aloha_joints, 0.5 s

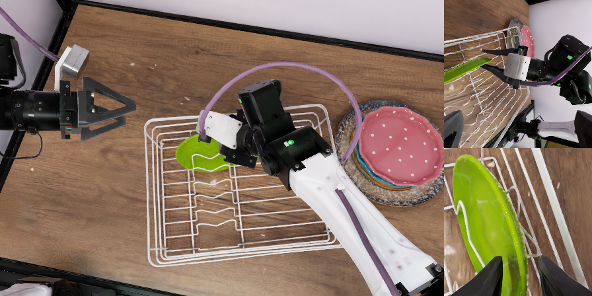R joints 37 115 92 -33 -15 -49, 383 37 125, 27 53 -81, 96 -8 27, 29. L joints 7 86 80 -59 64 -17, 331 196 290, 31 -86 -41, -5 -45 89, 87. Camera 151 1 758, 31 6 -95, 18 -98 0
[0.130, 1.498, 1.401, -1.024, 1.111, -0.299, 0.99, 0.647, 2.008, 1.600, -0.576, -0.270, -0.848, 0.33]

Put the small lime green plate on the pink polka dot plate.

[0.130, 1.498, 1.401, -1.024, 1.111, -0.299, 1.00, 0.647, 2.010, 1.602, -0.564, -0.268, -0.837, 0.34]
